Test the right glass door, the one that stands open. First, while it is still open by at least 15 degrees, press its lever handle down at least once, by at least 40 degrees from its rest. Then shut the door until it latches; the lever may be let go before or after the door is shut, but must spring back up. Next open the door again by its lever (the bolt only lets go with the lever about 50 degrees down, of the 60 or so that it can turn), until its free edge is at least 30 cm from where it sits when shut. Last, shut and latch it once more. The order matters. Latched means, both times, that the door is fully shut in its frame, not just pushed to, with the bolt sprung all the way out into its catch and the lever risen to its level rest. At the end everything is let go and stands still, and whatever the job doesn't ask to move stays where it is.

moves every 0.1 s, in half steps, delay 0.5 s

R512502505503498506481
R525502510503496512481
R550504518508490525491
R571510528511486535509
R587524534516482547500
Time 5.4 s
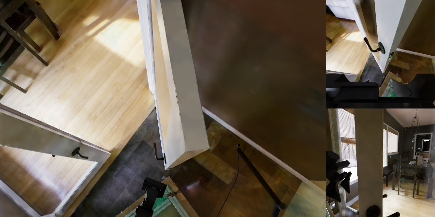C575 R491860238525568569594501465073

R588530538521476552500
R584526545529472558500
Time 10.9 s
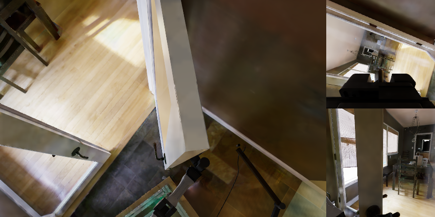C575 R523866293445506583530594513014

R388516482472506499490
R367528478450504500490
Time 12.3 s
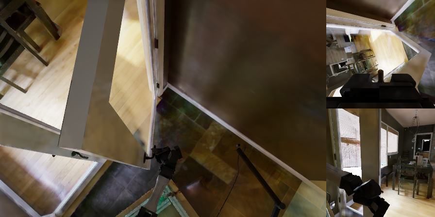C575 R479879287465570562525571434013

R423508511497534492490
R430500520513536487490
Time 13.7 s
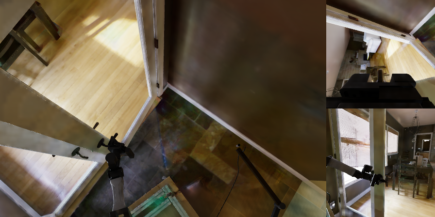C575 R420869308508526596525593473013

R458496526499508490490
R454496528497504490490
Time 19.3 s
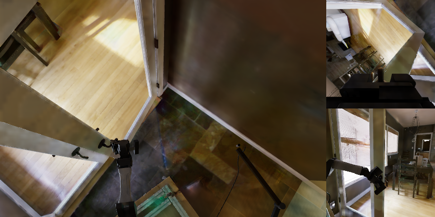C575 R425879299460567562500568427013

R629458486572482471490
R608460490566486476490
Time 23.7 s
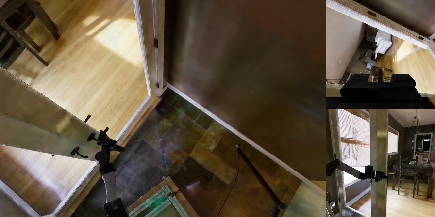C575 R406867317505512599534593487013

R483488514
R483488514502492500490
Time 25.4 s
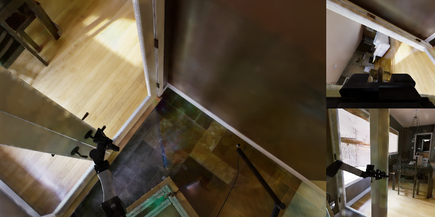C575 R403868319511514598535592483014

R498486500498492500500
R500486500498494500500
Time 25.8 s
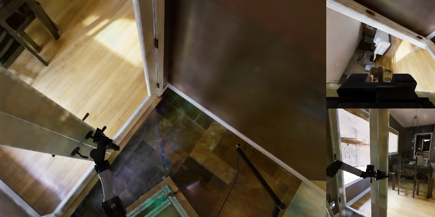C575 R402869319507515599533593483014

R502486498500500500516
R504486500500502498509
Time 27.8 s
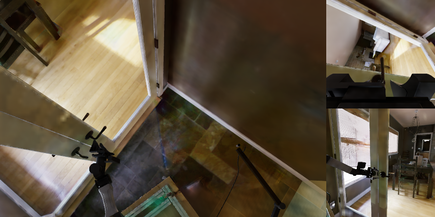C575 R402860294502517598535592483062

R495528488
R495528490
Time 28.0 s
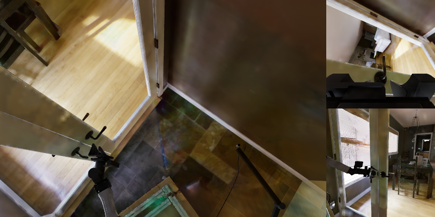C575 R403858290502515599534593485062

R495526490
R495526490
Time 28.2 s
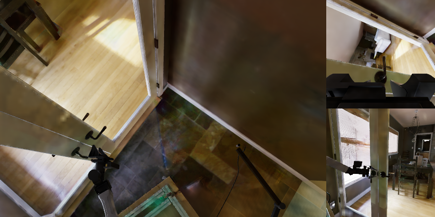C575 R403858290503515599534593485062

R493524493
R496514496
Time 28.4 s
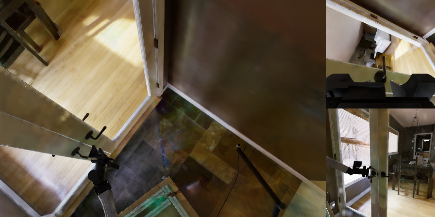C575 R403858290503515599534593484062

R498506500
R500508502
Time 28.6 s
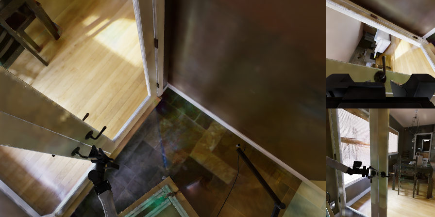C575 R403859289504515599534593484062

R500510502
R500512502
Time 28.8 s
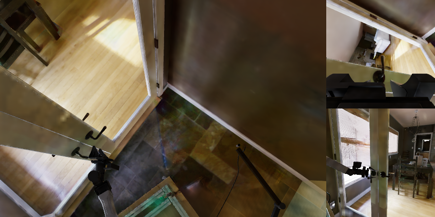C575 R402861288504516599534593484062

R498514502
R500514502
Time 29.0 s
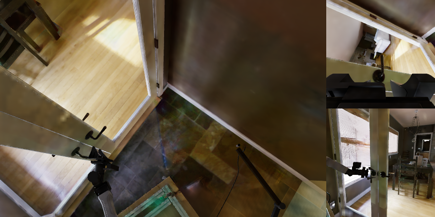C575 R402860288504515599533593485062

R500512502
R498512502
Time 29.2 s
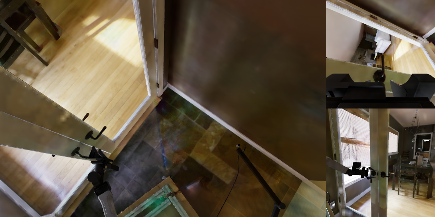C575 R402860288504514599533593485062

R500512502
R500512502
R500512502
R498512500
R500510500
R500508500
R500504500
R500504500
hold
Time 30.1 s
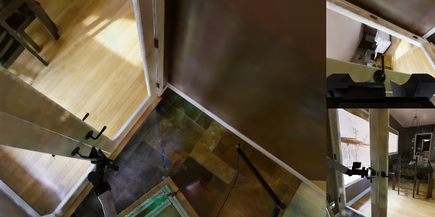C575 R402860288504514599533593485062

hold
hold
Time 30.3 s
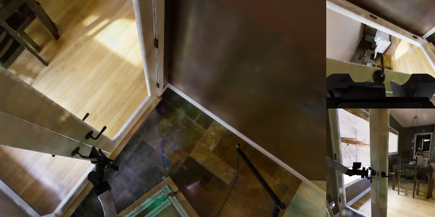C575 R402861288504515599533593485062

hold
hold
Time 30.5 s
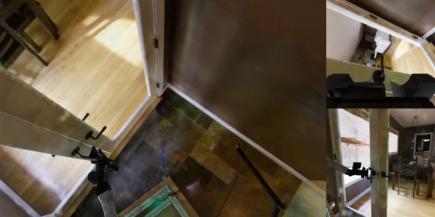C575 R402861288504515599533593485062

hold
hold
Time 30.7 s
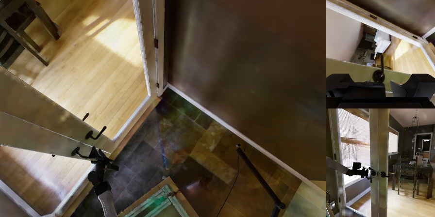C575 R402861288504515599533593485062

hold
hold
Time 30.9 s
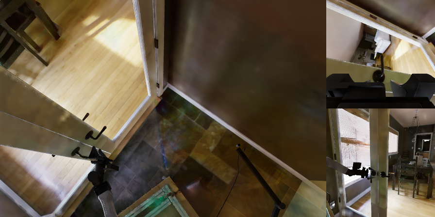C575 R402861288504515599533593485062

hold
hold
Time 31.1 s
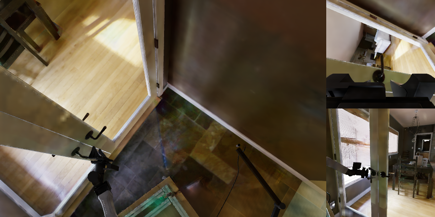C575 R402861288504515599533593485062

done
